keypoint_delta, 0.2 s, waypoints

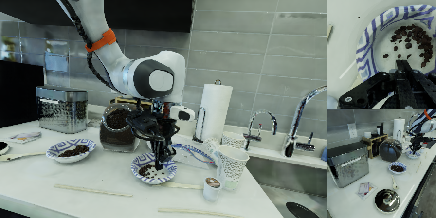R 15 262 386, 0 100 -1, -51 0 86, 6. Camera 301, 2 18 98, 99 -11 0

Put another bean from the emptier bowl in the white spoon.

R471453498495500505501500495
